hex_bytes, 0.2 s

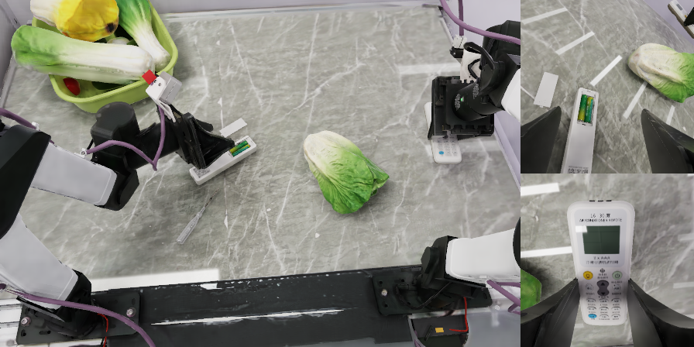R 357 611 435, 2 88 47, 100 -1 -2, 49. L -83 611 430, 81 13 57, 57 -43 -70, 85. Camera 715, 0 87 49, 100 0 0

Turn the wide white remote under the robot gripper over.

8E76C88328E395E5B397187983A8967D47D2620000
